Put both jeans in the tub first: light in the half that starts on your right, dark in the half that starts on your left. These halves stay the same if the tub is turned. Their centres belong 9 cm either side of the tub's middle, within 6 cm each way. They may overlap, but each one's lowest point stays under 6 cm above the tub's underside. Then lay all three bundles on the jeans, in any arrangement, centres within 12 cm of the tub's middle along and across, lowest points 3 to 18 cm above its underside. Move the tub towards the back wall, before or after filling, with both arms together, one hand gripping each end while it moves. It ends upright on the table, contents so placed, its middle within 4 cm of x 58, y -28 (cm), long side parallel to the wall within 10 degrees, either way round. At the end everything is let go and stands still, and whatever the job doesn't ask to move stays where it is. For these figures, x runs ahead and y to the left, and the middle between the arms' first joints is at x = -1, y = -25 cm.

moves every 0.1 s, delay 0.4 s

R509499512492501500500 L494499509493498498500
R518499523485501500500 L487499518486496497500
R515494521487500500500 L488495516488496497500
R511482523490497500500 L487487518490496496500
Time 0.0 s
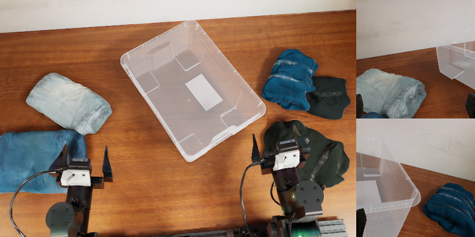C569 R563682311491506599596475511096 L445681299505506600599510494095

R513478527489496500500 L486484521489495496500
R511479524492497500500 L489486518491496496500
R512484525491497499500 L488490519489495495500
R515489527487497499500 L484492521486493495500
R514485525491498499500 L485490519490494496500
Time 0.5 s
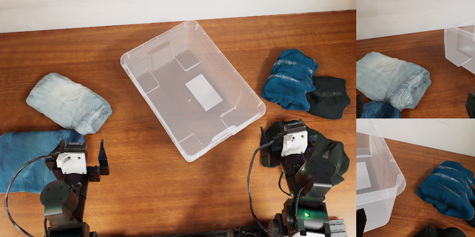C569 R571687318496530595597480510096 L441684305501526597600506498095

R516487527491498498500 L484491519491493496500
R519489529488498498500 L482495520487493495500
R516486526492499498500 L485492519491494496500
R518489528491499498500 L484495520490493496500
R521492530488499498500 L483497521488492496500
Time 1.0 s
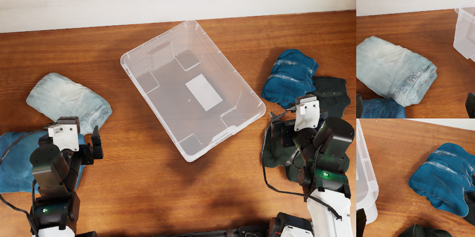C569 R578689327495552586598486514096 L437684313498546589600501501095

R520492528491500498500 L484494520491493497500
R522493529491500497500 L483496521490492497500
R525494531487501497500 L481498522487492496500
R523494528491501496500 L483497520491492497500
R526496529490501496500 L482498521490492497500
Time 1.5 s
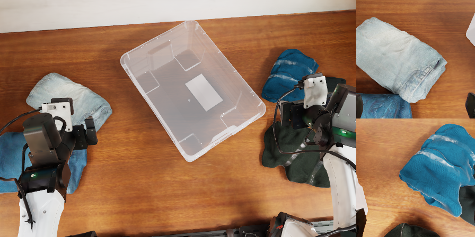C569 R584691335494569572598492517096 L433686319496564577600498507095

R527497529486501497500 L482500521487492496500
R525495529491501496500 L483499521491493497500
R524497527492501496500 L484500520492493497500
R522496522491501496500 L486498517491493497500
R523497526492501496500 L485499519492493498500
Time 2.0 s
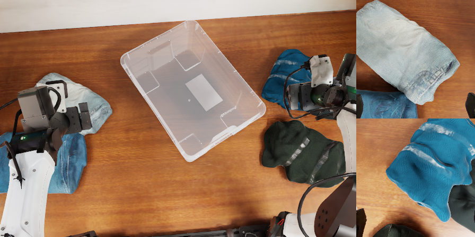C569 R591694344492584553598498517096 L427689327494580560599496515095

R521499521493501496500 L486500516494493499500
R515497514497500497500 L487499514494494499500
R511495509500500497500 L487499513494494499500
R508494506502500497500 L488499513495494499500
R507495505502500497500 L489500511496494499500
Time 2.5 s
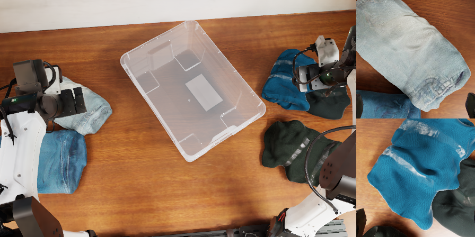C569 R598696352493592538599501516096 L423691333494589545598496521095

R507496505 L490500510496495499500
R506496505 L489500510496495499500
R506496505 L489501511496495499500
R504497503 L491500508498496499500
R503499502 L493499505499496500500
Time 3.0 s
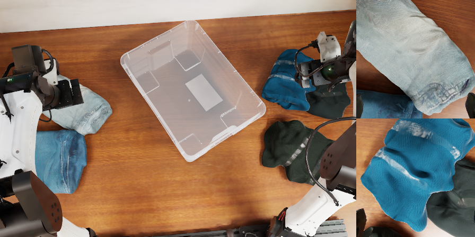C569 R600696353494593535599500516096 L421692337494593536597496525095

L495498503500497500500
L495498504501497500500
L495499503500497500500
L495499503500497500500
L496500502
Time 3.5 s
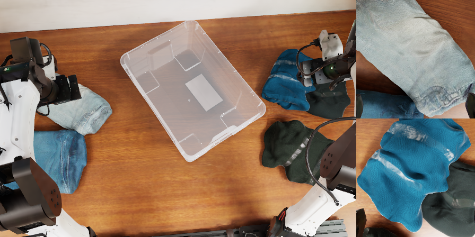C569 R602695354496593536599498516096 L419693339495595531596497527095

L497500501
hold
hold
hold
hold
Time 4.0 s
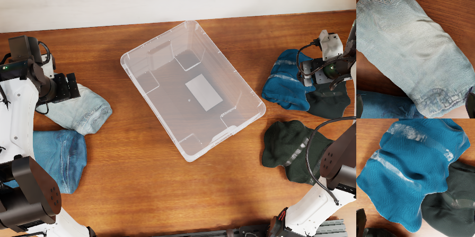C569 R602695354496593536599498516096 L418692340494595531596496529095

hold
L499515502
L497530504
L496539503
L498549498496500499500
L498549499
L499544499
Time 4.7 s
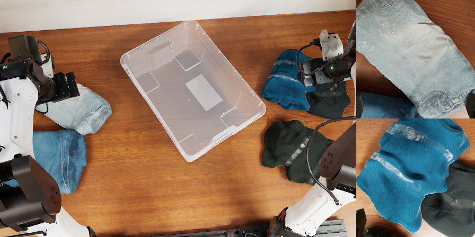C569 R602695354496593536599498516096 L418692340494595532595496530095

L498545500
L498545503
L500534500
L501529497497501500500
L501523500
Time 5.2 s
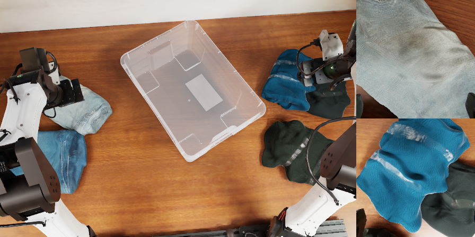C569 R602695354496593536599498516096 L415709344493594533595496531095

L500525501
L501529498498502499500
L502523496497502499500
L503523492496502499500
L504522491495502499500
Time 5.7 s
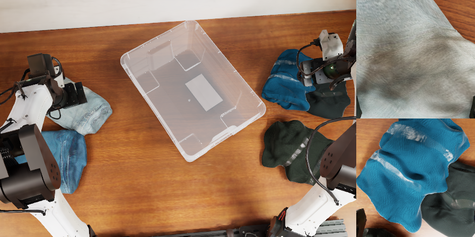C569 R602695354496593536599498516096 L414720347492594533595497531095

L504522491495502499500
L504522491495502499460
L504522491495502499460
L504522489495501499460
L504522489495501499460
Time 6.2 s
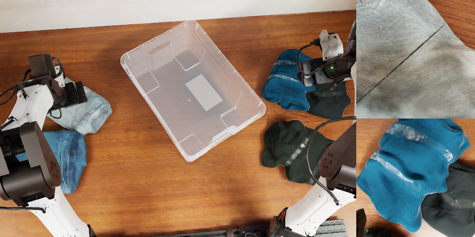C569 R602695354496593536599498516096 L413721349492593535595496531095

L504522489495501499460
L504501489494501499490
L504482489494501499490
L503461492496501499490
L501443499
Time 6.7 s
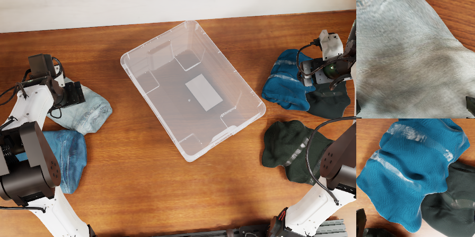C569 R602695354496593536599498516096 L413721350492593536595496531083

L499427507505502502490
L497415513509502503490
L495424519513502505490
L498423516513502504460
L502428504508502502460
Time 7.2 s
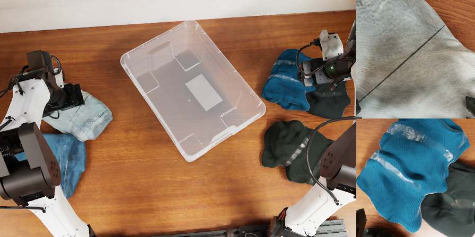C569 R602695354496593536599498516096 L415717343496598521595497532083

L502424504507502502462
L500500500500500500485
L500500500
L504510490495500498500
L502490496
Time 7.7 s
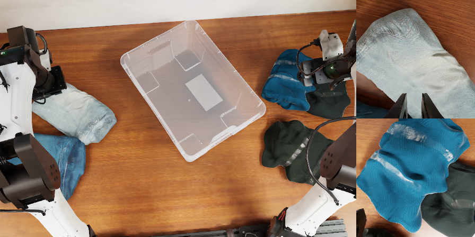C569 R602695354496593536599498516096 L413694345494597524595498533007

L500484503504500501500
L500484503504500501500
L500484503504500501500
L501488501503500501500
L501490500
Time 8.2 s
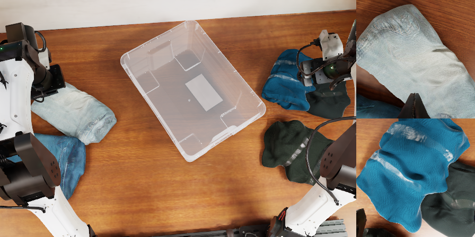C569 R602695354496593536599498516096 L414695345495598521595498533000

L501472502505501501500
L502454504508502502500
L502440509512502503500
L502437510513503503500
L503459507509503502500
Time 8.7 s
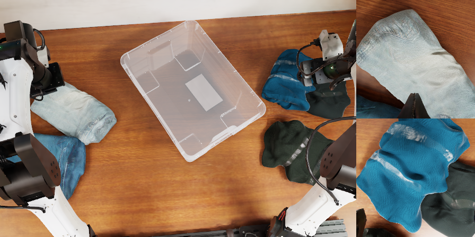C569 R602695354496593536599498516096 L413693345495597522595498533000

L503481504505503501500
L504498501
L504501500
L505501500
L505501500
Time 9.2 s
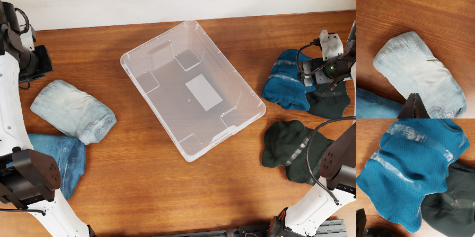C569 R602695354496593536599498516096 L413673348491593534595497532000

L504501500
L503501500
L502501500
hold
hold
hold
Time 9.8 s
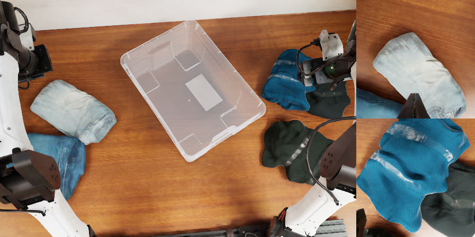C569 R602695354496593536599498516096 L413672348491593535595497531000

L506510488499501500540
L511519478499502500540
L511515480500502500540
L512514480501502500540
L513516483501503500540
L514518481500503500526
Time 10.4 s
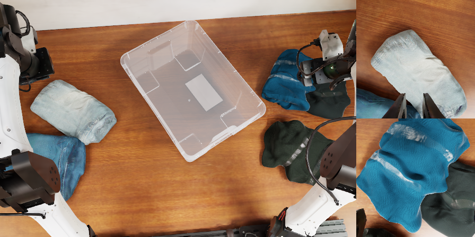C569 R602695354496593536599498516096 L414675346492594534595497530028

L510512490500502500511
L509509492
L508509494501502500500
L508509492
L507508494
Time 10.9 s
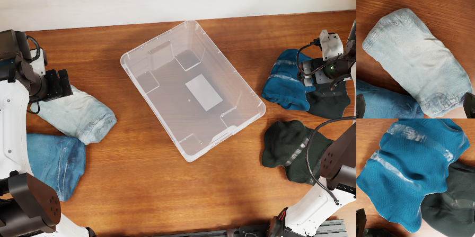C569 R602695354496593536599498516096 L418682336493594534596497528093

L506506496
L506506497500502501500
L506506497
L505506497
L504505498
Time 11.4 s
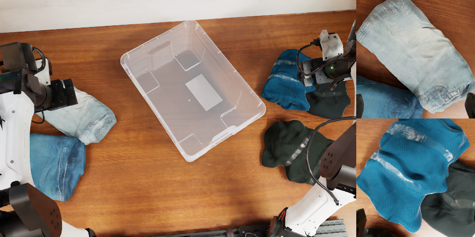C569 R602695354496593536599498516096 L420685332494594534596496527094

L503503500
L502502502
L501502503
L501501503
L501501503
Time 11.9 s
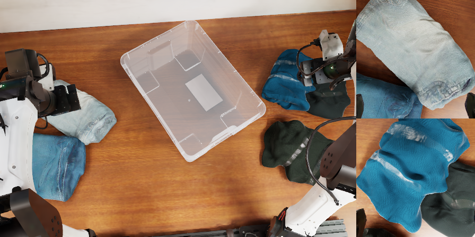C569 R602695354496593536599498516096 L421687330494594534596496526094

L501501503
L501501502
hold
hold
hold
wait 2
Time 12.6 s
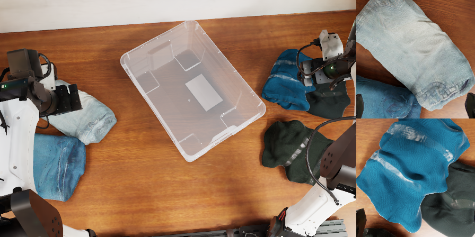C569 R602695354496593536599498516096 L422687330494594535597496525094

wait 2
L498516503
L496530506499500499500
L496541505496500499500
L495548506494500498500
L495552505493499498500
L494552504493499498500
L494550505495499498500
L494546505496499499500
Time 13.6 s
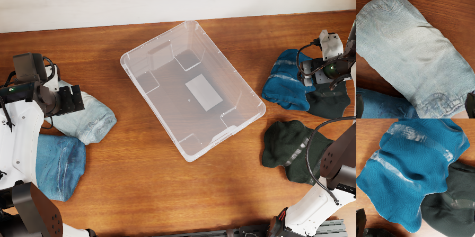C569 R602695354496593536599498516096 L422694333494593537597496525094

L495541503496499499500
L495533501496499499500
L495528501496499499500
L495525501496499499500
L495524500496499499500
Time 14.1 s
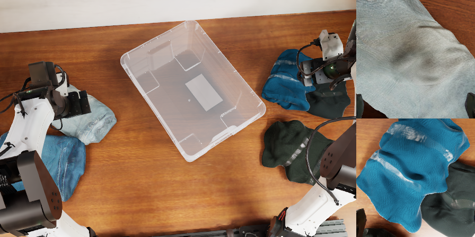C569 R602695354496593536599498516096 L421712337494594535597496525094

L495519499497499499500
L495517499
L496518498497499499500
L496520499497500499500
L497520499497500498500
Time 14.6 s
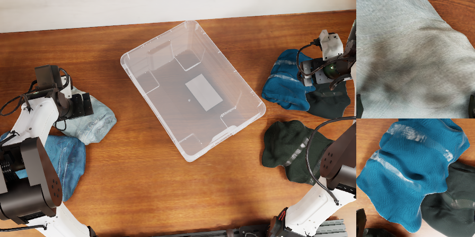C569 R602695354496593536599498516096 L420719339495594534597497525094

L497522497496500498500
L498522495495500498500
L499522494495500498500
L499521494495500498500
L498521493494499498500
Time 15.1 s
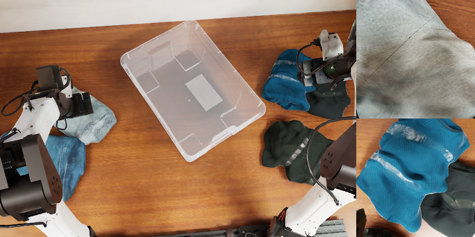C569 R602695354496593536599498516096 L419721341493593535597497525094

L498521493494499498500
L498521493495499498460
L499520493495500497460
L501519493495500497460
L502518493495500497460
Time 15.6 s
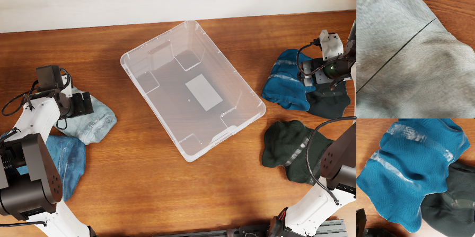C569 R602695354496593536599498516096 L419721342493593536597497525094

L502517493495500497460
L502517493495500497490
L502517493495500497490
L502517493495500497490
L502517493495500498490
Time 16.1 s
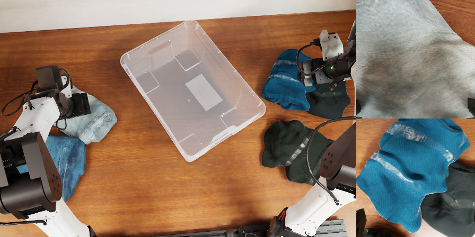C569 R602695354496593536599498516096 L418722342493593536597498526083

L502517493495500498490
L502517493495500497490
L502517493495500497490
L502517493495500498490
L502517493495500498490
L502517493495500497490
L502517493495500497490
L502517493495500498490
L502517493495500498490
L502504494495500497490
L501492494495500497490
L501479496496500498490
L500467498
L497457504
L495447509505500501490
L494452513507500502490
L493456516510500503490
L493460518511500503490
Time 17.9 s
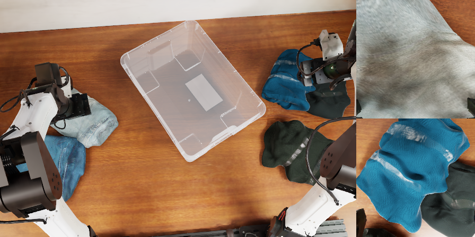C569 R602695354496593536599498516096 L420720338496596527597496525083

L493462516511500503490
L493462516511500503490
L493462516511499503490
L494464514510499503490
L495470510509499503490
